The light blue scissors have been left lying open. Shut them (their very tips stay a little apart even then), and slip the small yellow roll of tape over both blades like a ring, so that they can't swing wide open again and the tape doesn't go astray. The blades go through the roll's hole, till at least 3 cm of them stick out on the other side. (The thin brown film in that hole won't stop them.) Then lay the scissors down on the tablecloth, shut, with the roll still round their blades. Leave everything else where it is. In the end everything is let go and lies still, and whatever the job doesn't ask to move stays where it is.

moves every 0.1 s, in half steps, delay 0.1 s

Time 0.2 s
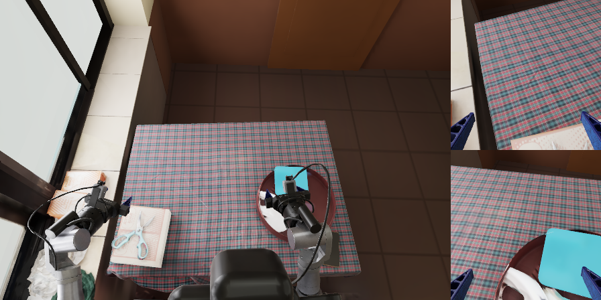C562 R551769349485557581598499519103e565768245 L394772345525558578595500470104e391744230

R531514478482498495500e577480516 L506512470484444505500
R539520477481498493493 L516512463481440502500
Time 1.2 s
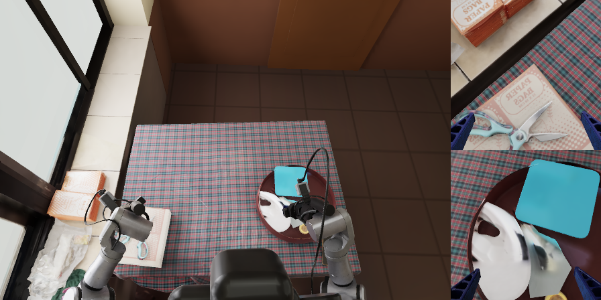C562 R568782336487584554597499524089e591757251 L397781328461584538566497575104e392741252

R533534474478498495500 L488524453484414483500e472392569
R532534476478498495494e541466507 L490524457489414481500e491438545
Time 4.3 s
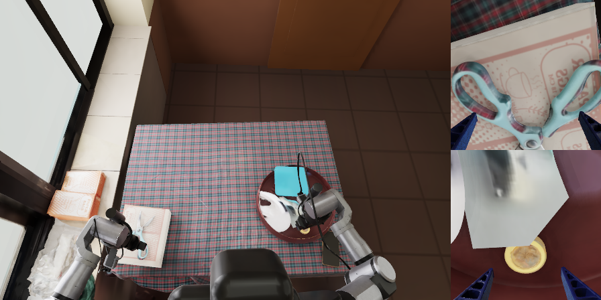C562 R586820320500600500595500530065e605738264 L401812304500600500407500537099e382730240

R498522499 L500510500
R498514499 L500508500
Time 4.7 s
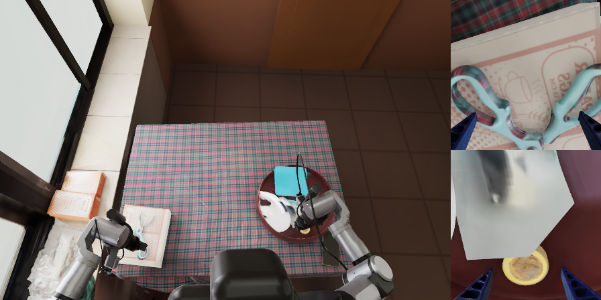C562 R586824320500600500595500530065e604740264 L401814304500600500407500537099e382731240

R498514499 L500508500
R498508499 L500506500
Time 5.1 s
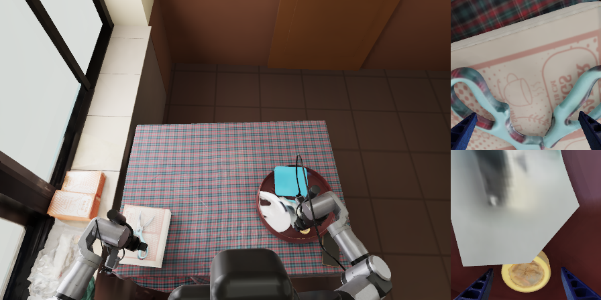C562 R586826320500600500595500530065e603741264 L401816304500600500407500537099e383731240

R499510497 L500508500
R498504499
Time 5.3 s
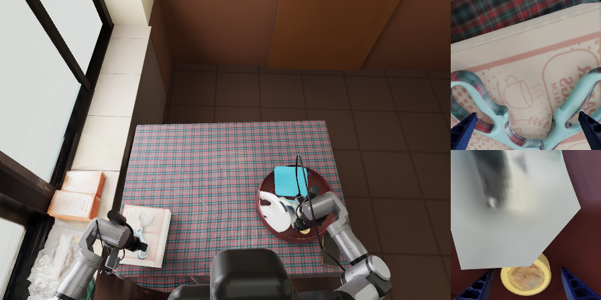C562 R586827320500600500595500530065e603741264 L401816304500600500407500537099e383732240

hold
hold
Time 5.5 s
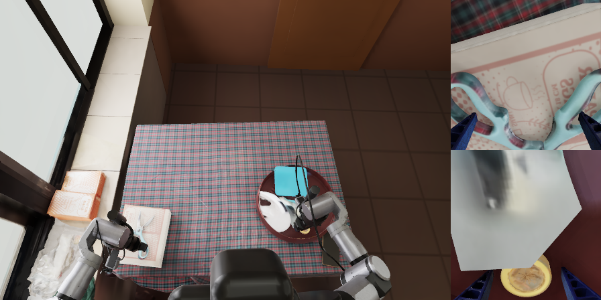C562 R586827320500600500595500530065e603741264 L401817304500600500407500537099e383732240

hold
R501502498498498499460 L499500502500500500460
R501502498498498499460 L499500502500500500460
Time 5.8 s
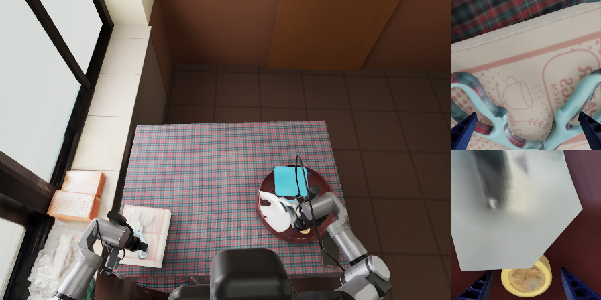C562 R586827320500600500595500530058e603741264 L400817304500600500407500537092e383732240

R500500500500498500460 L500500500500500500460
R500500500500500500460 L500500500500500500460
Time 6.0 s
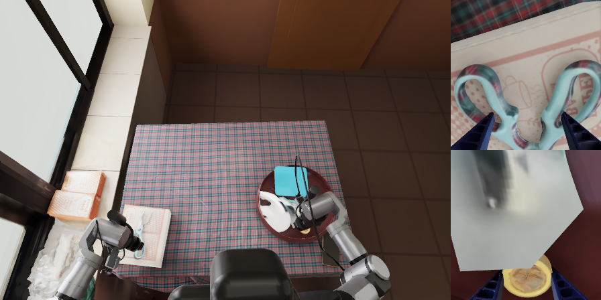C562 R586827320500600500595500531044e602741264 L400817304500600500407500537054e383732240

R500500500500500500460 L500500500500500500460
R500500500500500500460 L500500500500500500460
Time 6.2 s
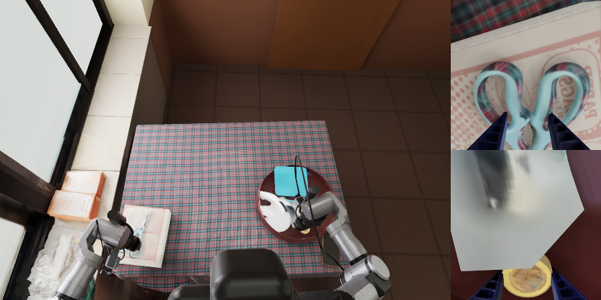C562 R586827320500600500595500531044e602741264 L400817304500600500407500537041e383732240

L500500500500500500460
L500500500500500500460
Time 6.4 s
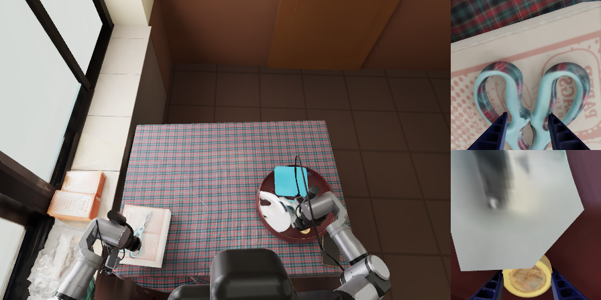C562 R586827320500600500595500531044e602741264 L400817304500600500407500537041e383732240

R504498493 L510478503501506498490
R505494485 L517454506503512499490
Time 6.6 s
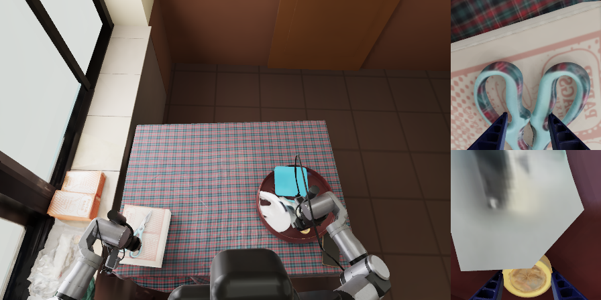C562 R586827320500600500595500531044e603741264 L401816304500600500408501538041e383732240

R505474485 L528450516505524498490
R503456490 L540458518506534496490
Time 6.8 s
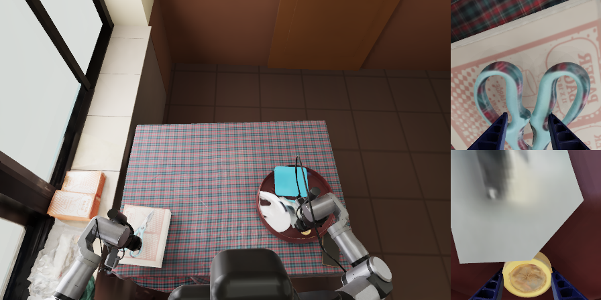C562 R586826318500600500595500531044e604740263 L403811305501600501410501544041e382730241

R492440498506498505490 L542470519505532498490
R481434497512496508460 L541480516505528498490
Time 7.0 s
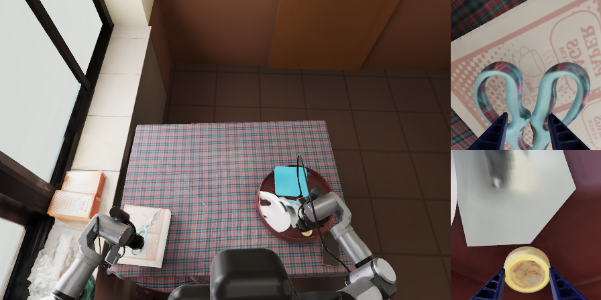C562 R586821318499600500595500531034e606738262 L408808307503600503416501555041e382729242

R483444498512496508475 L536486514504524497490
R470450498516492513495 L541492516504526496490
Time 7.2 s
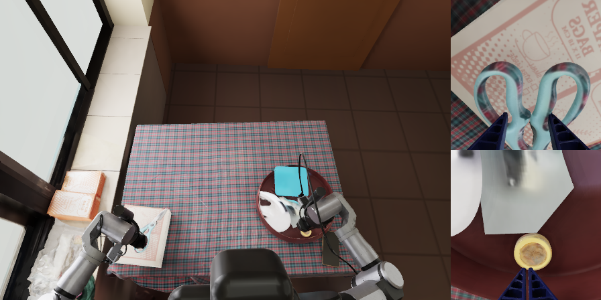C562 R584814318496600505594502533002e609736259 L412806308503600504422500563041e382729244

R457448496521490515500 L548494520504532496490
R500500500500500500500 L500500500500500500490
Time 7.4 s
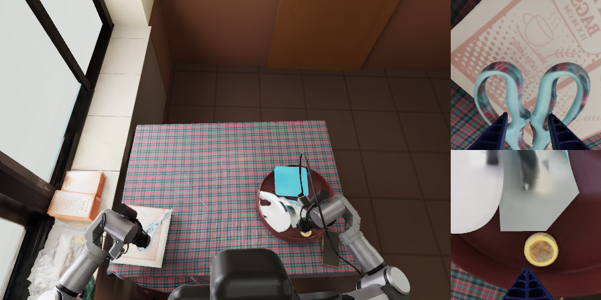C562 R581809317491599511593504536000e611734256 L416805310505600505429500571041e382729245

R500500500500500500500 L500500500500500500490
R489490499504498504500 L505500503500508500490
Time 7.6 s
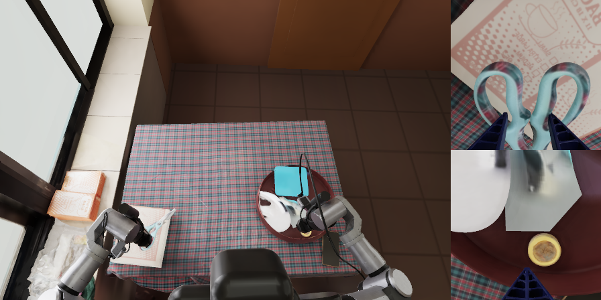C562 R580809317491599511593504536000e612734255 L416805310506600505430501571041e383730246

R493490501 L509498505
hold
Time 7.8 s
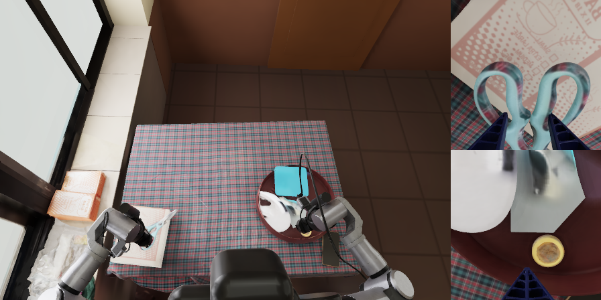C562 R579808317489599513593505537000e612734254 L417805310506600505431501573041e383730247

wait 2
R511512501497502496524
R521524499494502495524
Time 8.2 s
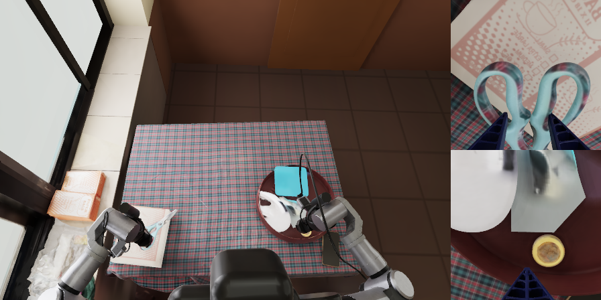C562 R580809318490599512593504536007e612734254 L417805310506600505431501573041e383730247

R521536497490504493540
R525540499488504492526
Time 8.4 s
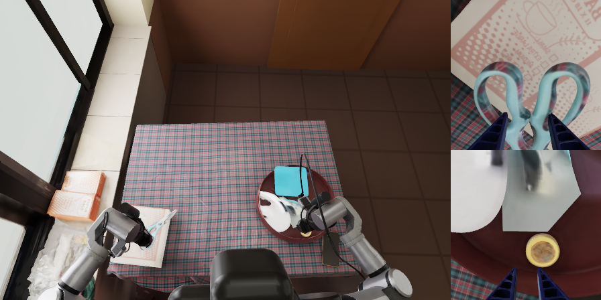C562 R582811317492599510593504535027e611734255 L417805310506600505431501573040e383730247

R519544498488504492530
R516542499490504493518
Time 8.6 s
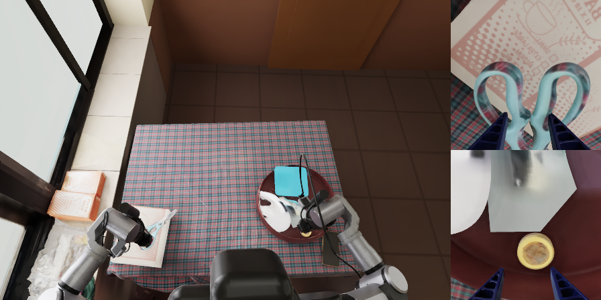C562 R585815317495600506594502534050e610736257 L417805310506600505431501573040e383730247

R508528497493502496509
R505522498496502496500
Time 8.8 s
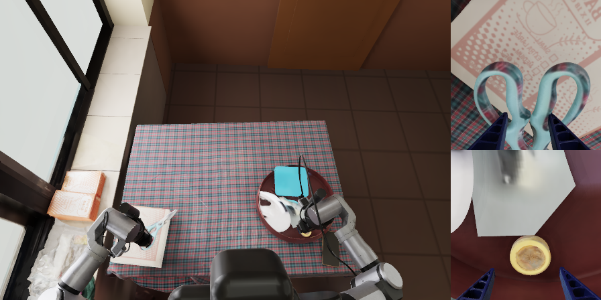C562 R586819317497600503595502533063e608737259 L417805310506600505431501573040e383730247

R503524499496502496500
R499522497
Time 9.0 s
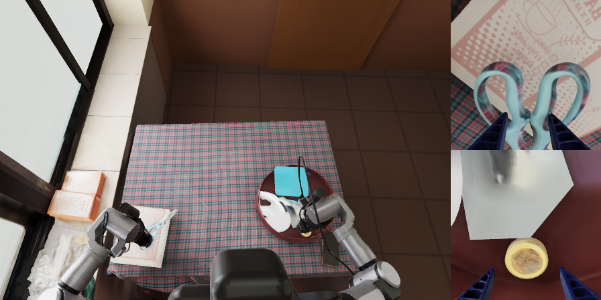C562 R587822317499600502595500532063e607738260 L417805310506600505431501573040e383730247

R500514500496500498500
R499512502
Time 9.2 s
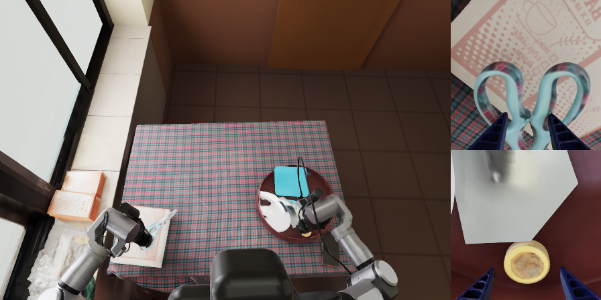C562 R587824317500600500595500531063e606739261 L417805310506600505431501573040e383730247

R499510502
R500512500
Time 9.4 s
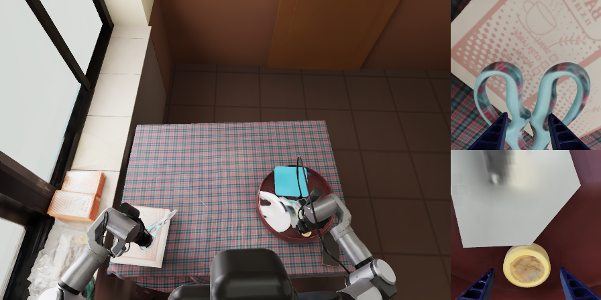C562 R587825317500600500595500532063e605740261 L417805310506600505431501573040e383730247

R499508502
R498508499
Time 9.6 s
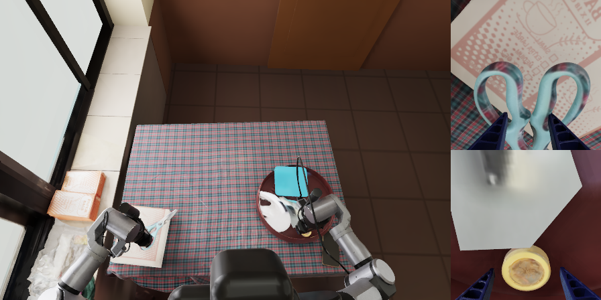C562 R587826317500600500595500532063e605740262 L417805310506600505431501573040e383730247

R497510501
R498510499
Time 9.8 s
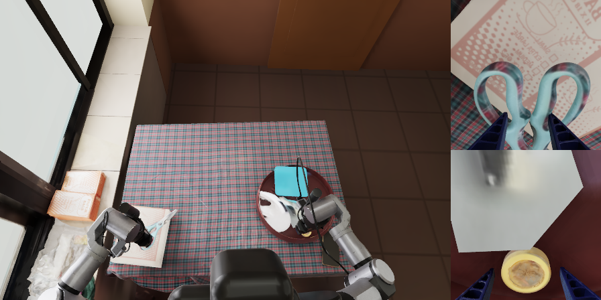C562 R587827317500600500595500532063e605740262 L417805310506600505431501573040e383730247

R500506500
hold
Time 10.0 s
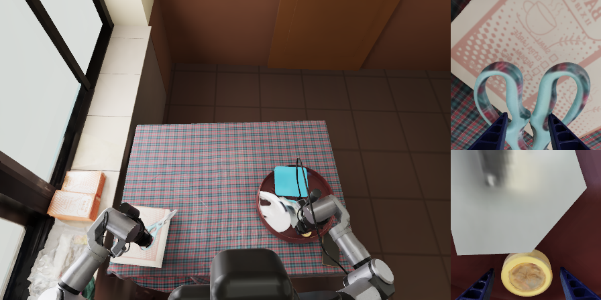C562 R587827317500600500595500532063e604741262 L417805310506600505431501573040e383730247

hold
hold
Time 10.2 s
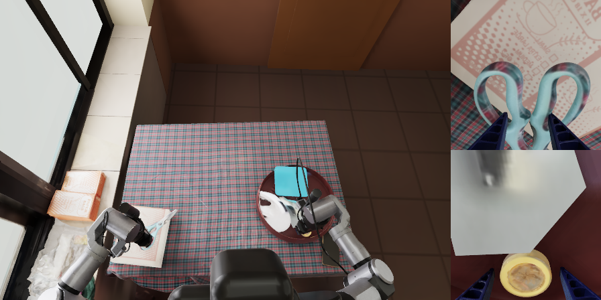C562 R587828317500600500595500532063e604741262 L417805310506600505431501573040e383730247

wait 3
R498500499500500500460
R498500499500500500460
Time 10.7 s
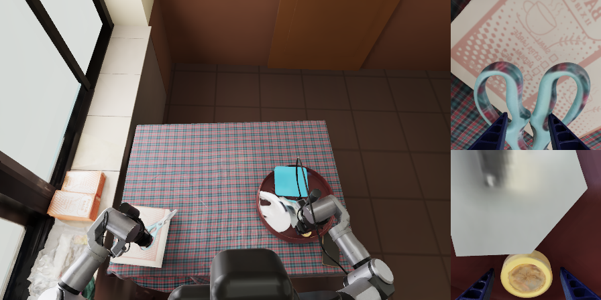C562 R587828317500600500595500532056e604741262 L417805310506600505431501573040e383730247

R500500500500500500460
R500500500500502500460
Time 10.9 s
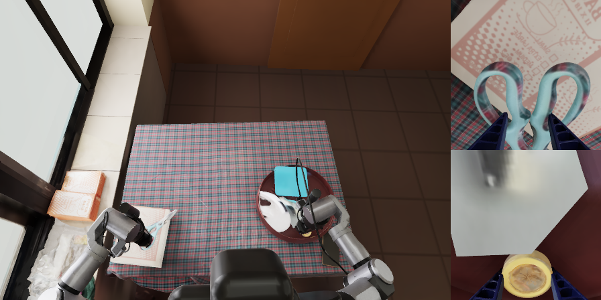C562 R587828317500600500595500532044e604741262 L417805310506600505431501573040e383730247

R500500500500502500460
R500500500500500500460
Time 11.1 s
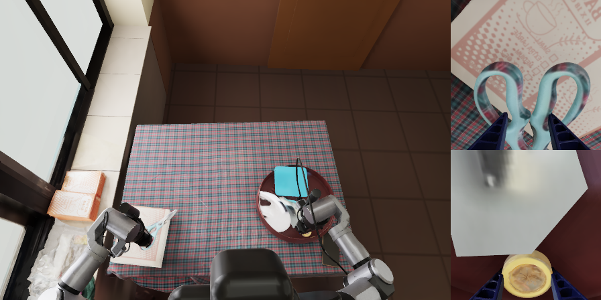C562 R587828317500600500595500531044e604741262 L417805310506600505431501573040e383730247

R501488498
R501476498
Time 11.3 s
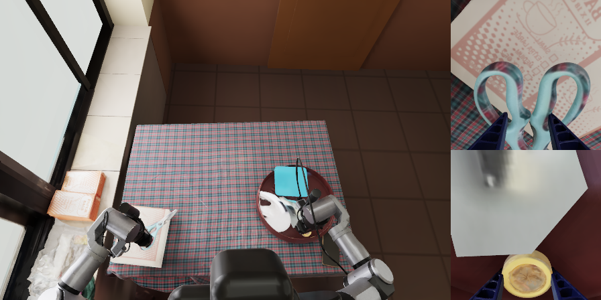C562 R586827317500600500595500532044e605740262 L417805310506600505431501573040e383730247

R499458497
R496446494502500501490
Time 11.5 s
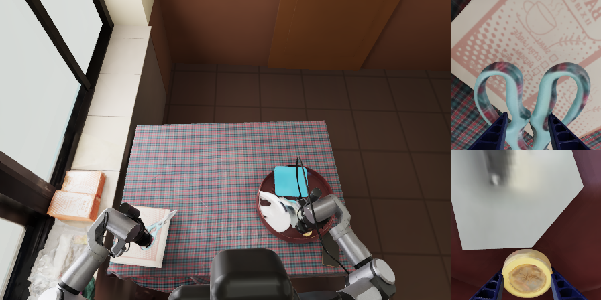C562 R586824317500600500595500532044e605739261 L417805310506600505431501573040e383730247

R488436496511496505490 L513500505503510499490
R479434496515494510490 L527500509504518497490
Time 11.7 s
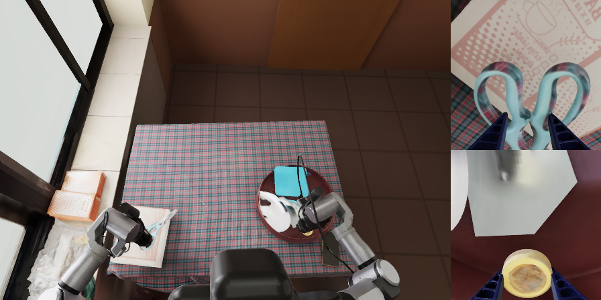C562 R585818317499600501595501532044e608737260 L418805311506600505432501574040e383730247

R479450498512496508490 L527500509502514496490
R468458497516494513490 L534500513502518496490
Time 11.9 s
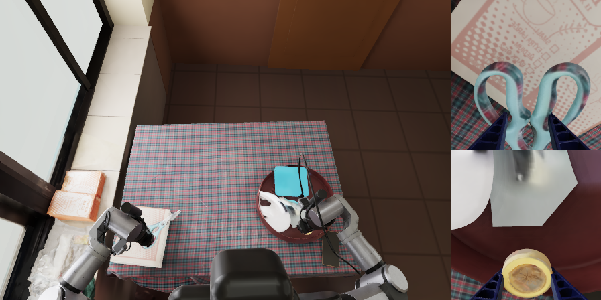C562 R583812316495600506594502534044e611735257 L420805312507600506437500578040e383730248

R452456494522492518490 L544502515502528496490
R464466495516494513490 L537502512502522496490
